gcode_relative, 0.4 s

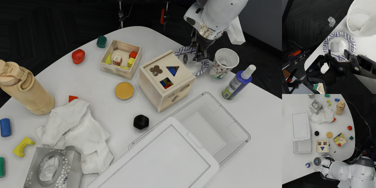R 420 191 87, -21 -3 -98, 97 14 -21, 54. Camera 919 -13 704, -45 0 -89, -2 100 0

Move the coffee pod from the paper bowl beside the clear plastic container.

G91 G1 X-6.7 Y1.4 Z-49.8 A0.0 B0.0 C0.0 S54.0
